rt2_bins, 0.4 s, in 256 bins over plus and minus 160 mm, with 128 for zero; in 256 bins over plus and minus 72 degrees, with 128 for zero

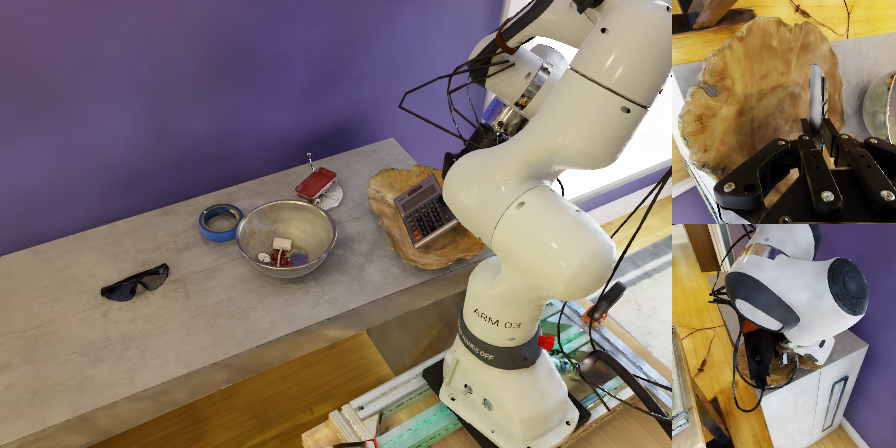R 345 -199 101, -2 65 -76, 27 74 62, 17. Camera -431 562 1032, 62 -39 -68, -53 -85 0

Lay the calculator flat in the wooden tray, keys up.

0 128 128 128 128 128 128 255
